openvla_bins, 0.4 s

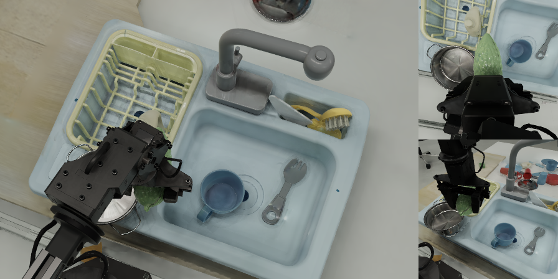R -68 53 688, 2 27 96, 99 14 -6, 40. Camera 844, 0 -33 -94

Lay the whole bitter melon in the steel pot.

90 134 135 124 109 78 0
